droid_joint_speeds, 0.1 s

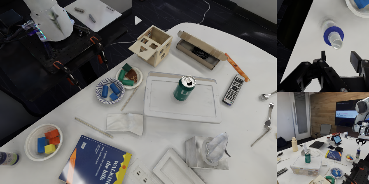R joints -27 38 -36 -115 36 144 -19, 278 -536 218, 1 -3 -100, 93 36 0, 48. Camera 693 -178 728, -30 34 -89, 74 68 1

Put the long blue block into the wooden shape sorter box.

[0.01, 0.02, 0.00, 0.01, -0.01, 0.00, 0.01, 0.45]
